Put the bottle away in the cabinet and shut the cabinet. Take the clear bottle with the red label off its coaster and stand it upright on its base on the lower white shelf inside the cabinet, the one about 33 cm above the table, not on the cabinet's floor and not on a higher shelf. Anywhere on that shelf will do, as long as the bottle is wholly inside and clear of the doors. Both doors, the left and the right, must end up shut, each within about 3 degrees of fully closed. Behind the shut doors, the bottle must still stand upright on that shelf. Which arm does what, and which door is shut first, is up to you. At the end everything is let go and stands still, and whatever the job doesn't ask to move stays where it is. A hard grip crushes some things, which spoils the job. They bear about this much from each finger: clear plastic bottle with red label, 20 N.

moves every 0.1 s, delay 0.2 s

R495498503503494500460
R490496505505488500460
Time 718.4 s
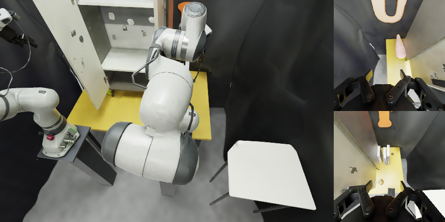C554 R528634428509588547599498485088e490589283 L299634464509588546599498485088e331578319

R485494507508484501460
R484494507508483501460
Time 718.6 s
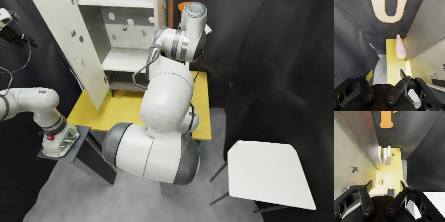C554 R526633430506586550600497493076e492590281 L299634464509588546599498485088e331578319

R484494508508483501460
R485495508508483501460
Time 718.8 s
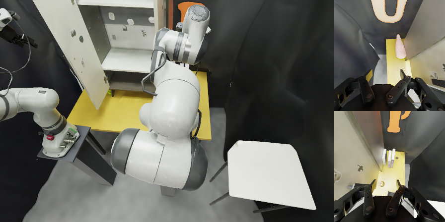C554 R523631431499583556600498506058e497593279 L299634464509588546599498485088e331578319

R485493508508483502460
R484494507508482503461
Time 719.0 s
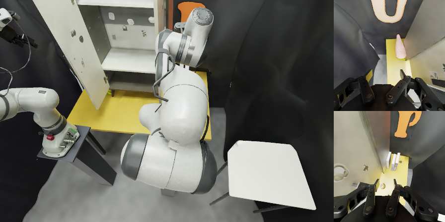C554 R520630433491580560598497518040e503595278 L299634464509588546599498485088e331578319

R484493507507482504470
R484493508507482504479
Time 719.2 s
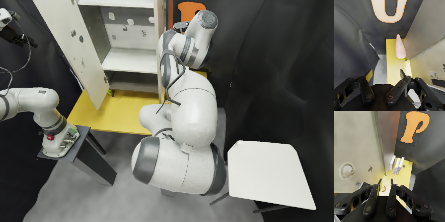C554 R516629434482576562595497531021e509596277 L299634464509588546599498485088e331578319

R485492508507483504489
R485492508507483505500
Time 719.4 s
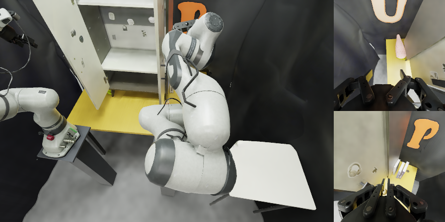C554 R513627436472573563590498543003e517598278 L299634464509588546599498485088e331578319

R485493507506482505500
R485492507506482506500
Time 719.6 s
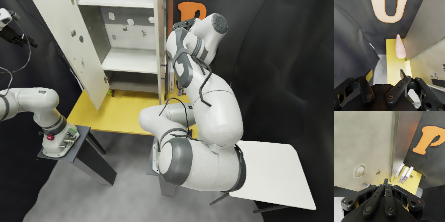C554 R510626437462568562584498554000e524598279 L299634464509588546599498485088e331578319

R485492507505482506500
R486493507505483506500
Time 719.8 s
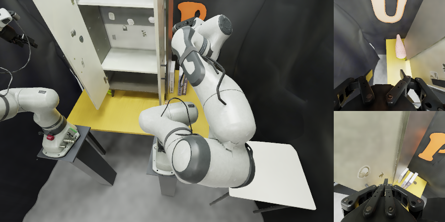C554 R506625439451564559576499564000e532600282 L299634464509588546599498485088e331578319

R486493507504483506500
R487493508504483506500
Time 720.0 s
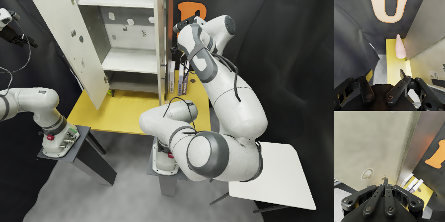C554 R503623440441560555568499574000e540601286 L299634464509588546599498485088e331578319

R485495506502489505500
R483496504501495503500
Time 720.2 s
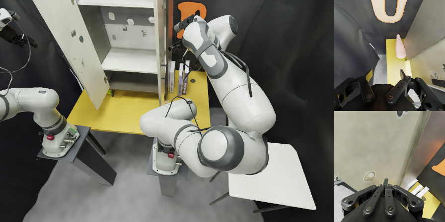C554 R500622441432555549558500581000e547601291 L299634464509588546599498485088e331578319

R481500500501500500500
R482500499500503500500
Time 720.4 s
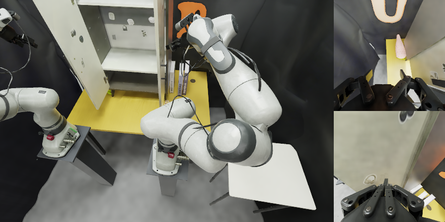C554 R496621442428553546554501584000e550601294 L299634464509588546599498485088e331578319

R477500500500505500500
R471499499500507500500
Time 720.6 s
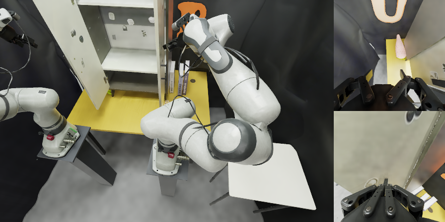C554 R493621442430553547556500583000e550601293 L299634464509588546599498485088e331578319

R465500501501509500500
R464500503501510500500
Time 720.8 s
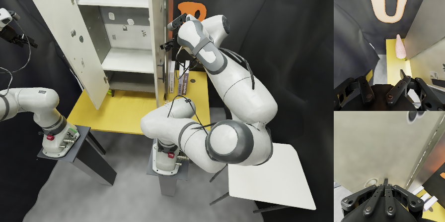C554 R488621443432553550560501580000e548600293 L299634464509588546599498485088e331578319

R473500503500507501500
R474500508500507500500
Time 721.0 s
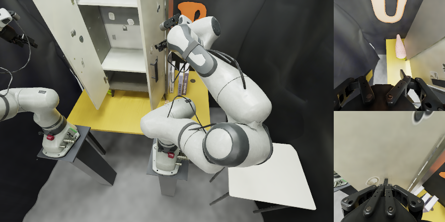C554 R481621443436553555565500576000e546599292 L299634464509588546599498485088e331578319

R472499513500508500500
R471500512500508500500
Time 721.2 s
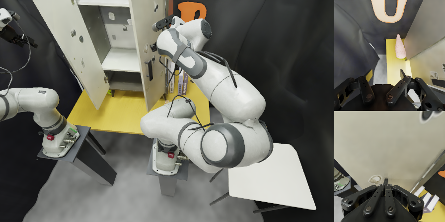C554 R476621444438553558568500573000e545596293 L299634464509588546599498485088e331578319

R471500515500508500500
R475498519500509501500
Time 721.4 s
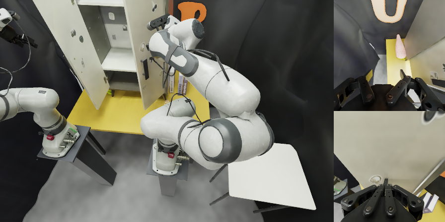C554 R469622447442553562573500568000e543592296 L299634464509588546599498485088e331578319

R476500518500508500500
R476500521500507500500
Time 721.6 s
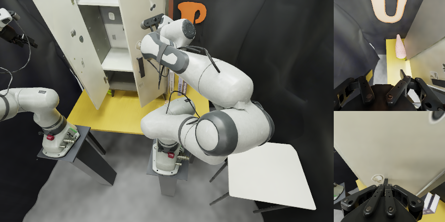C554 R465621450446553566577501563000e540586300 L299634464509588546599498485088e331578319

R479498525500508500500
R482498523500508500500
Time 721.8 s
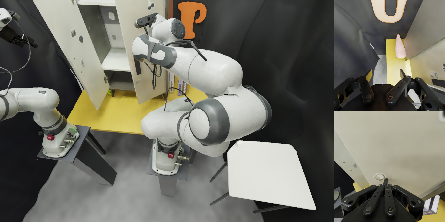C554 R460622454449553568580501560000e536579305 L299634464509588546599498485088e331578319

R482498526500508500500
R488498525500507500500
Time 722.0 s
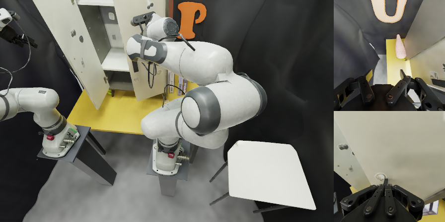C554 R455622459453553571584501555000e531574311 L299634464509588546599498485088e331578319

R489499526500507499500
R492499516500504500500
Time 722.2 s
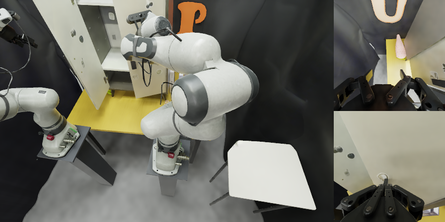C554 R453621464457553573586501550000e525570316 L299634464509588546599498485088e331578319

R495499512501504500500
R497499511501503500500
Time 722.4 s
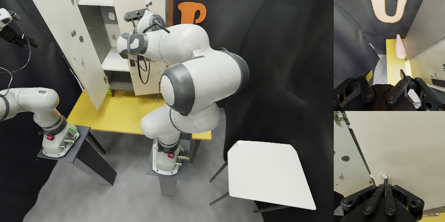C554 R451621469460553574588500547000e520567319 L299634464509588546599498485088e331578319

R496500514500503500500
R496500513500503500500
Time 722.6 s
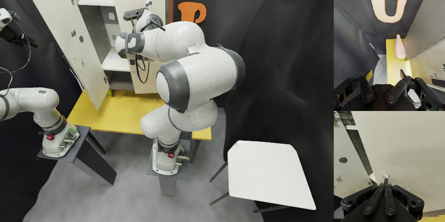C554 R451621470462553576589500545000e518566322 L299634464509588546599498485088e331578319

R498498509
R497500507500502500500
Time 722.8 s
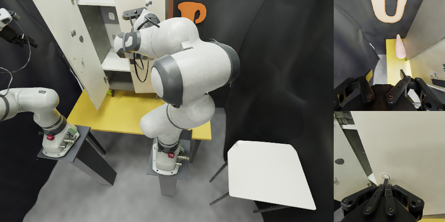C554 R450621473463553576590500544000e515565324 L299634464509588546599498485088e331578319

R498500508500502500500
R498499508500502500500
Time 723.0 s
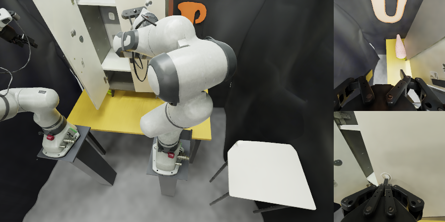C554 R449621474464553577590500543000e513564325 L299634464509588546599498485088e331578319

R497500507500502500500
R498500505
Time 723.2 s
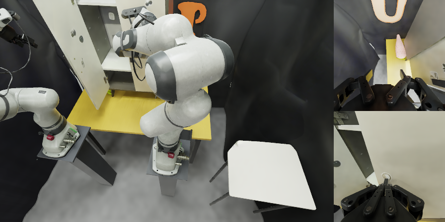C554 R449621476465553577591500541000e512563326 L299634464509588546599498485088e331578319

R499500502
R500499501
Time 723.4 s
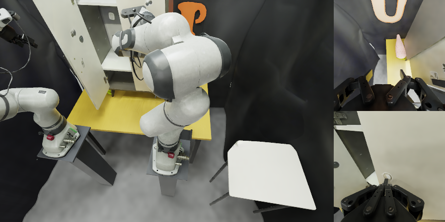C554 R449621477466553578591500541000e511563327 L299634464509588546599498485088e331578319

hold
hold
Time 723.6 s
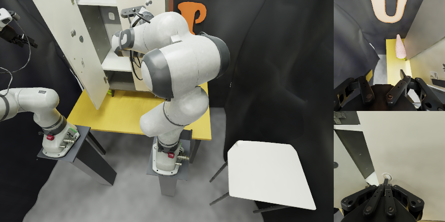C554 R449621477466553578591500540000e510563327 L299634464509588546599498485088e331578319

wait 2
R501490487500500500540
R502481474500500500540
R504474462499500500540
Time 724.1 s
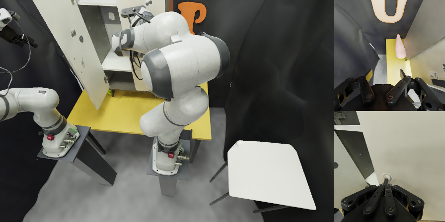C554 R449620476466553578592500540003e511564324 L299634464509588546599498485088e331578319

R506475462499500500540
R504487480500501499536
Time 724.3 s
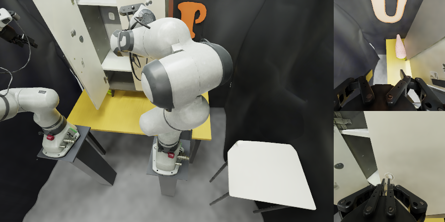C554 R449614468465553578591501541021e512567315 L299634464509588546599498485088e331578319

R501498495500501499528
R500505504500500500519
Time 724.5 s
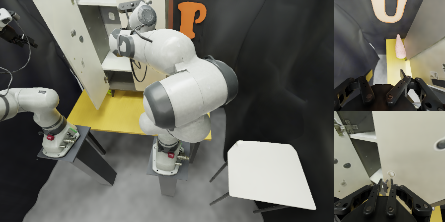C554 R450609462465553578591500540038e512570308 L299634464509588546599498485088e331578319

R500500502500500500511
hold
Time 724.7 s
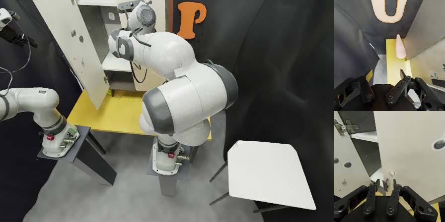C554 R450611463466553578592500540056e512570307 L299634464509588546599498485088e331578319

hold
hold
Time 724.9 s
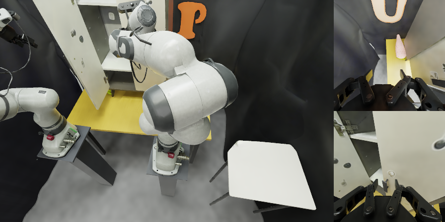C554 R450611463466553578592500540058e512570307 L299634464509588546599498485088e331578319

hold
hold
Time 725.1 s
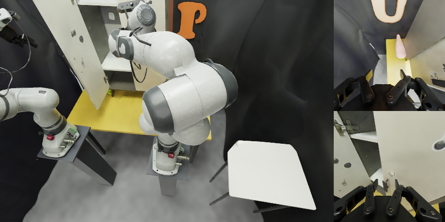C554 R450611463466553578592500540058e512570307 L299634464509588546599498485088e331578319

R500502500e500500501
R500505501e496499500
R500509501499502500500e489499500
R500514503498504500500e481498500
R501519503498506499500e475498500
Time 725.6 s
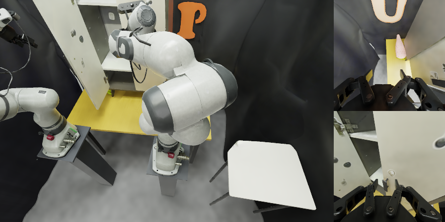C554 R450613463467554577592501539058e510570307 L299634464509588546599498485088e331578319

R502525503497506499500e471498501
R505531503497507500500e467499502
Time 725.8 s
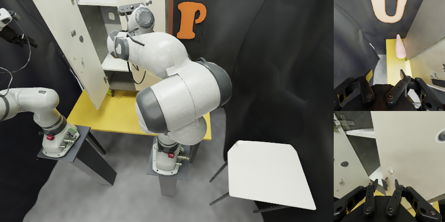C554 R450616464470556578594501535058e505570307 L299634464509588546599498485088e331578319

R507536504496508500500e464499505
R511542504495510499500e462499508
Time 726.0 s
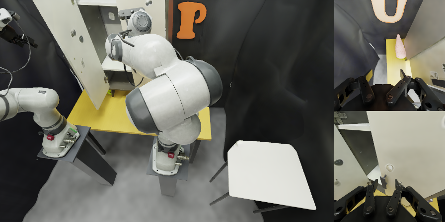C554 R451623464474558577595502531058e499569308 L299634464509588546599498485088e331578319

R514548502494511499500e461500510
R519552500494512500500e461502513
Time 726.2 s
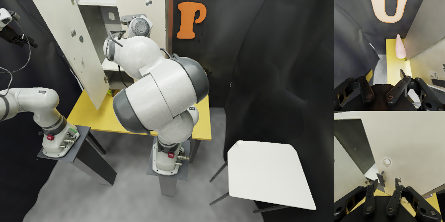C554 R454632465480561576597503524058e492569309 L299634464509588546599498485088e331578319

R522556497493512500500e462502516
R526558494493513499500e464503519
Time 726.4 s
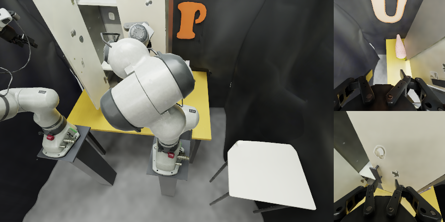C554 R458643465486565575599504515058e484569312 L299634464509588546599498485088e331578319

R529560490493514500500e466503522
R531562485492515500500e468504524
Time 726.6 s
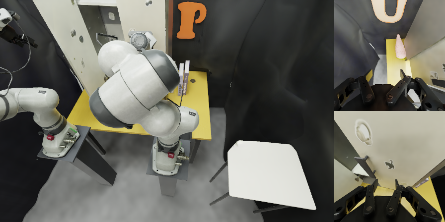C554 R464655463493570571600504505058e477570315 L299634464509588546599498485088e331578319

R532560481492514500500e472504525
R532556477492514500500e476504525
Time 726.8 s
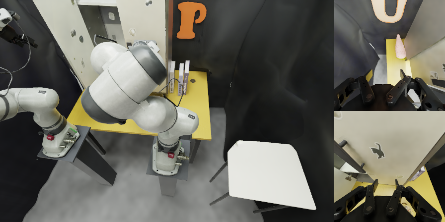C554 R471669460501574567600505493058e471571320 L299634464509588546599498485088e331578319

R531554471493515501500e480504525
R529550469493514500500e483503525
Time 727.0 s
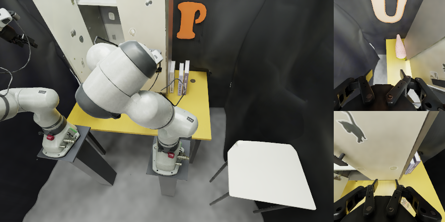C554 R478681455508578562598505482058e465571325 L299634464509588546599498485088e331578319

R527546467493513500500e486503524
R524540467493513501500e489503522
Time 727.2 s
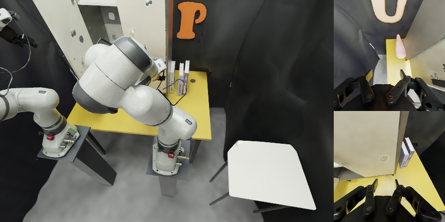C554 R484692448514581557596504471058e462572330 L299634464509588546599498485088e331578319

R520535467494512501500e492502519
R516529468495510500500e494502517
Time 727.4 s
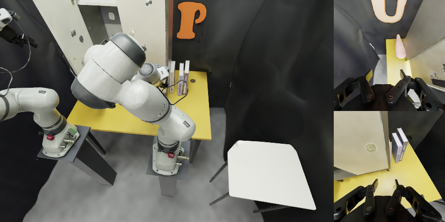C554 R490700441518584551592503462058e459573334 L299634464509588546599498485088e331578319

R512523472495508500500e496501515
R510518478496506500500e499500512
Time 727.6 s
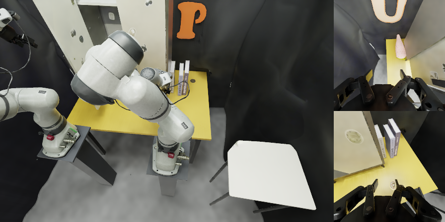C554 R494707434522586546589502454058e458573338 L299634464509588546599498485088e331578319

R506513483497505500500e499500509
R502507491499503500500e498501506
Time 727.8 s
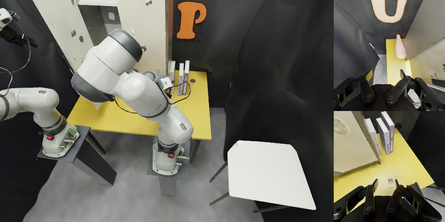C554 R496711429524588542587500450058e457573340 L299634464509588546599498485088e331578319

R499502497e501500502
hold
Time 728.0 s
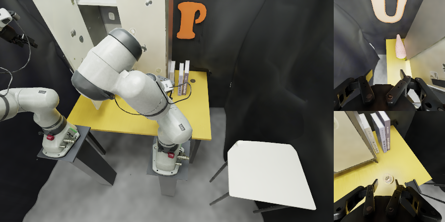C554 R497712427525588540585500448058e457573341 L299634464509588546599498485088e331578319

hold
hold
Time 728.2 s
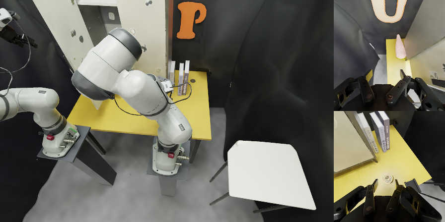C554 R497712427525588540585500448058e457573341 L299634464509588546599498485088e331578319

hold
R503514506500502500500
R506527513500503500500
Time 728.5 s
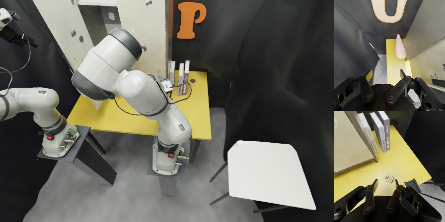C554 R497712427525588540585500448058e456574341 L299634464509588546599498485088e331578319

R507526513
R504524511500502500500
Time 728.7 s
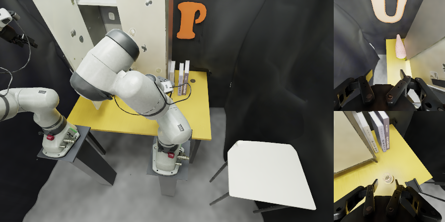C554 R498717429525588539584500446058e448581342 L299634464509588546599498485088e331578319

R501523510501503501500e477528515
R507527513500503500500
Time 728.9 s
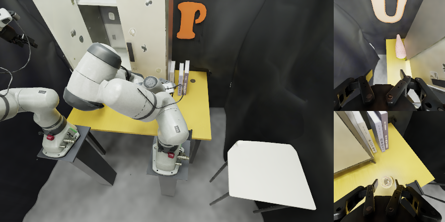C554 R499722431526588539584500445058e439589344 L299634464509588546599498485088e331578319

R506517509
R500511503
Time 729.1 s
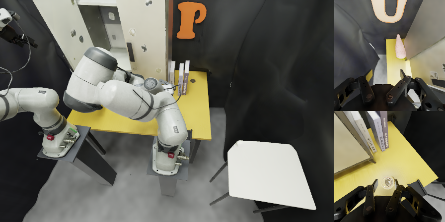C554 R501728434527588539582500443058e435594347 L299634464509588546599498485088e331578319

R498512499
R501516500500501500500
